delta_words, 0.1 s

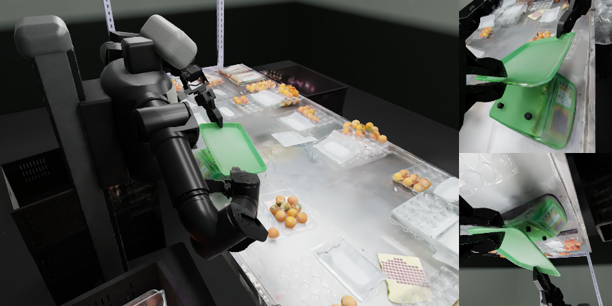R 20 759 1030, -7 39 92, 4 -92 40, 5. L -42 685 1280, 46 84 -28, -54 51 67, 6. Camera 919, 0 54 84, 100 0 0

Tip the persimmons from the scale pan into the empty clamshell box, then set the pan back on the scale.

R left 5 down 2 away 29 tipnear 3 tipright 7 close 5 L left 18 down 29 away 31 tipnear 4 ccw 1 tipright 7 close 6
